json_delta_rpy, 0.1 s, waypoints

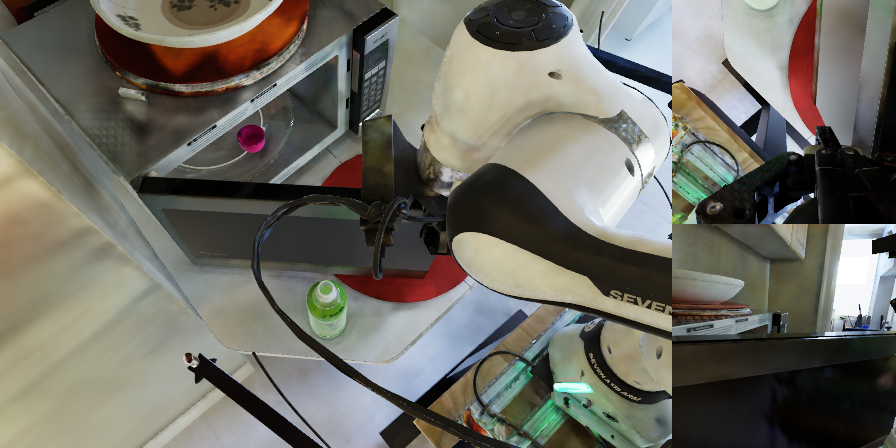R 306 143 284, 0 -2 -100, 73 -68 1, 0. Camera 191 410 826, 34 -29 -89, -64 -77 0

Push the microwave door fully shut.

{"arm": {"position": {"x": 5.1, "y": 11.6, "z": 6.9}, "rotation": {"roll": 1.2, "pitch": -0.3, "yaw": -0.8}}}
